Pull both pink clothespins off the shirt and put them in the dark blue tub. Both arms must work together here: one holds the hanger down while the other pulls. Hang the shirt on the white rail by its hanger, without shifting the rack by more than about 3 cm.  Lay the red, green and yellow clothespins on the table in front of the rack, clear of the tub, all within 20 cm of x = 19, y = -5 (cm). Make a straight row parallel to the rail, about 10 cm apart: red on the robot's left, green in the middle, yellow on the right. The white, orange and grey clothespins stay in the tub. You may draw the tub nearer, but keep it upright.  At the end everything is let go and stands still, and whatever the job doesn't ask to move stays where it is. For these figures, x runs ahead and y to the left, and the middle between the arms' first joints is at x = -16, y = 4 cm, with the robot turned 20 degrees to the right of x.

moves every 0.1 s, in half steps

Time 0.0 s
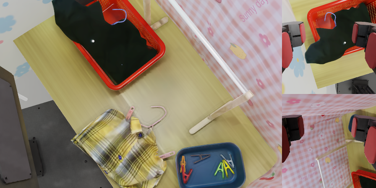C579 R520654190573563526439578483106e373607155 L449715381531595506529497404106e376589322

L503506496502504500500e504500501
R502496500 L511526480503516505500e516500502
R504494501 L524548465509532509500e532500505
R502496500 L531572444512546514500e544502505
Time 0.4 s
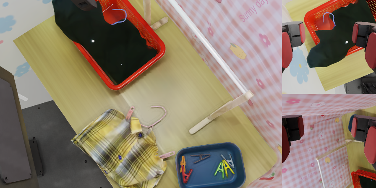C579 R520654190573563526439577483106e373607155 L453721378529595507512503401106e380589323

L534590422512558514500e554504506
L531608392510570514500e562506508
L526618360506576513500e566510508
L513620328500580512500e571512511
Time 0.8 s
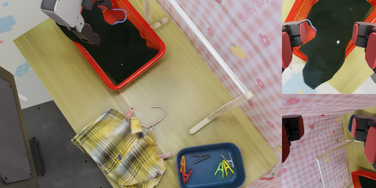C579 R520654190573563526439577483106e373607155 L461743354523597501460511409106e393590324

L493616302494580509500e571516513
L478600290489576504500e567518513
L458584275484572501500e565520514
L443560281480562499500e558522515
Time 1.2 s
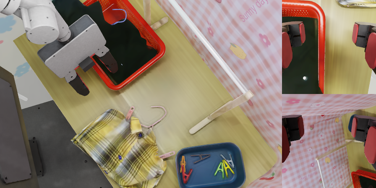C579 R520654190573563526439577483106e373607155 L456762310517597483417505445106e406594326

L439536298478552497500e550520514
L442516329480542497500e543520513
L451504371484528499500e533516511
L467500424490516500500e519510507
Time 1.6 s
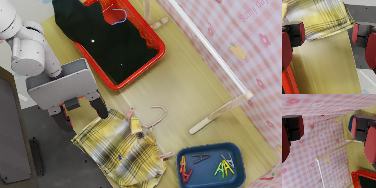C579 R520654190573563526439577483106e373607155 L447766278512594467405502469106e414597328

L484500471496504501500e508504503
L493500493
L492500497
L492500497
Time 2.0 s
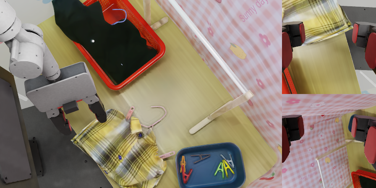C579 R520654190573563526439577483106e373607155 L446766277512593467404502470106e415598329

L492500497
L494500497
hold
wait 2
R506514503496498501500e506492499
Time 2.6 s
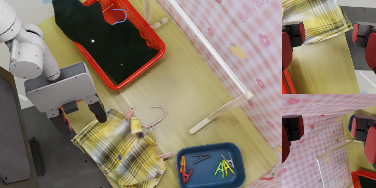C579 R520655190573563526439577482106e375606155 L446766276512593466405501470106e415598329

R521548509485490504500e527474494
R533592521473480506500e550454490
R533626538462470508500e571442489
R522642554460460508500e587438489
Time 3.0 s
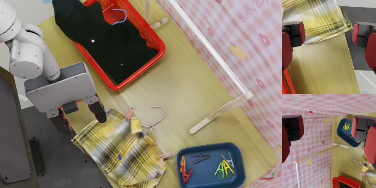C579 R526675196566571523441568456106e385597154 L446766276512593466405501470106e415598329

R504644565463452506500e593444490
R485632571469452505500e586454491
R475604567479458505500e574466495
R479562545490474502500e545482497
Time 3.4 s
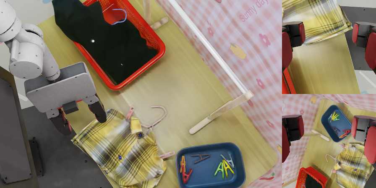C579 R523699209555579528458555428106e400589154 L446766276512593466405501470106e415598329

R491524517496492501500e520494487
R497506504e515496466
Re512498461
Re512498465
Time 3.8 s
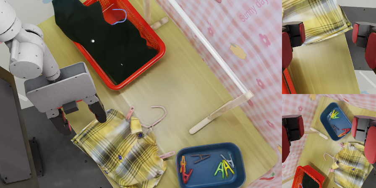C579 R523701210555579527459554427106e402588157 L446766276512593466405501470106e415598329

Re512498465
Re512498465
R500504498e494502515
R499512496496496501500e503498519
R497526493489494504500e522492516
R495538491483492507500e538486516
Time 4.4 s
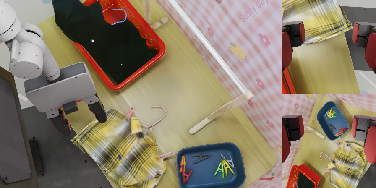C579 R522704210553581526460551424106e403587159 L446766276512593466405501470106e415598329

R494548487478490509500e550484520
R492556485474488510500e561484524
R492562487472486512500e573484528
R496564489470482511500e580488533
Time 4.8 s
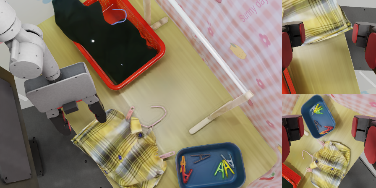C579 R521716207544589513465531411106e418584165 L446766276512593466405501470106e415598329

R499566492470480509500e587492536
R500568498470478509500e593498537
R503568507470476509500e599506540
R505568517474476508500e601514542
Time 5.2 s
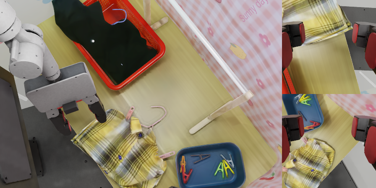C579 R521728207537593502477511403106e435583172 L446766276512593466405501470106e415598329

R508568530477474506500e599522542
R506570541481474505500e597530540
R506568554486474502500e591536539
R504568565490474502500e589542536
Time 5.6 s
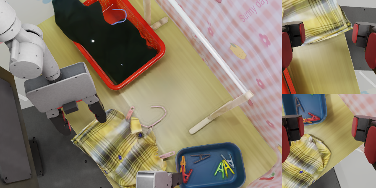C579 R523742215534594495495497400106e455589181 L446766276512593466405501470106e415598329

R501566573493476503500e582548535
R496562576498478502500e574550532
R492558580502480500500e567550527
R488552579504482501500e559550523
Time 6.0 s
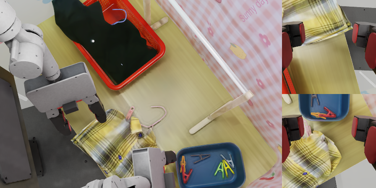C579 R522755231534594499511495401106e471599187 L446766276512593466405501470106e415598329

R489544571504486501500e547546522
R487538567504488501500e539544520
R487530555506490501500e530536515
R490520539504494501500e521526509
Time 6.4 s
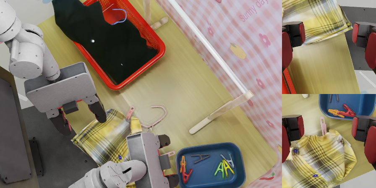C579 R519764245533594506521499402106e480609192 L446766276512593466405501470106e415598329

R494512523e513516506
R498504510e506506503
hold
hold
